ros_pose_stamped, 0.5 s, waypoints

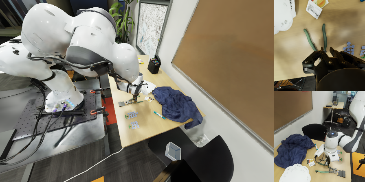R 490 -39 46, 0 0 -100, -24 -97 0, 35. Camera 250 -507 754, 33 61 -73, 92 -37 10
pose: {position: {x: 0.4898, y: -0.0394, z: 0.0457}, orientation: {x: 0.992, y: -0.123, z: -0.001, w: 0.001}}
gripper: {position: 0.0354}

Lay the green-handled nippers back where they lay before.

pose: {position: {x: 0.4932, y: -0.0396, z: 0.0181}, orientation: {x: 0.993, y: -0.114, z: -0.001, w: 0.001}}
gripper: {position: 0.0358}
